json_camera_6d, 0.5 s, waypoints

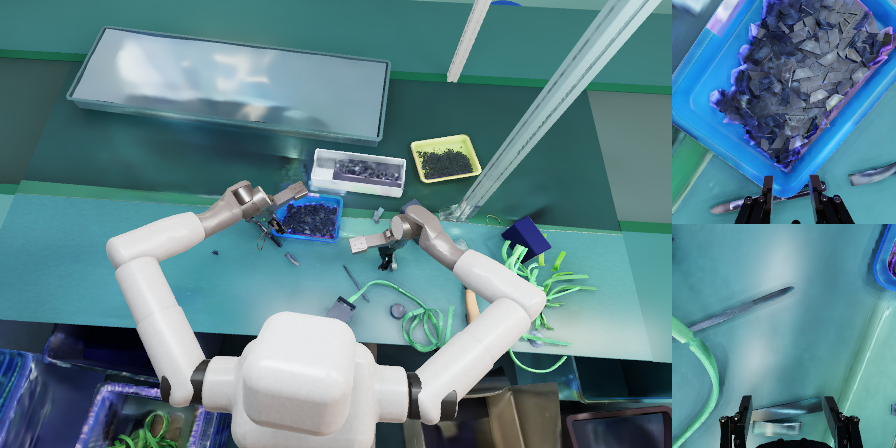R 141 106 1244, -22 41 89, -18 -91 37, 68. L -188 6 1275, 18 27 95, 54 78 -32, 33. Camera 1250, 1 -38 -93
{"right": {"position": [0.141, 0.106, 1.244], "rotation": [-0.958, 0.076, -0.276, -0.179, -0.911, 0.372], "gripper": 0.068}, "left": {"position": [-0.188, 0.006, 1.275], "rotation": [0.824, -0.567, 0.007, 0.538, 0.778, -0.324], "gripper": 0.033}}

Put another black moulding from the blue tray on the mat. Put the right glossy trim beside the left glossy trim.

{"right": {"position": [0.195, 0.114, 1.264], "rotation": [-0.990, 0.070, -0.124, -0.112, -0.921, 0.374], "gripper": 0.069}, "left": {"position": [-0.143, -0.005, 1.298], "rotation": [0.874, -0.477, 0.094, 0.480, 0.817, -0.320], "gripper": 0.033}}
